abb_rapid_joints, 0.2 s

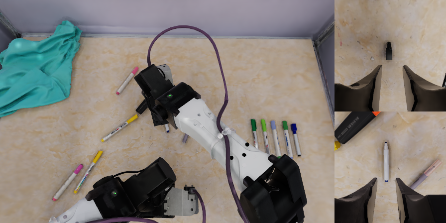R joints 38 131 113 -50 11 21, 410 -6 62, 39 9 -92, 25 -97 1, 32. L joints -55 93 60 -37 13 33, 171 24 63, -1 -40 -92, -100 1 1, 31. Camera 163 -17 747, 36 1 -93, 1 -100 -1
T_ROB_R: MoveAbsJ [38.5,130.5,112.9,-50.1,11.0,21.0], vmax, fine, tool0;
T_ROB_R: g_MoveTo 31.6;
T_ROB_L: MoveAbsJ [-54.7,93.0,60.0,-37.2,13.4,32.8], vmax, fine, tool0;
T_ROB_L: g_MoveTo 31.3;

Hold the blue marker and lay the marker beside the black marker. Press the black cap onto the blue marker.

T_ROB_R: MoveAbsJ [38.3,131.2,110.5,-47.1,10.9,20.9], vmax, fine, tool0;
T_ROB_L: MoveAbsJ [-54.5,94.9,58.5,-33.5,13.0,31.8], vmax, fine, tool0;
T_ROB_L: g_MoveTo 31.6;
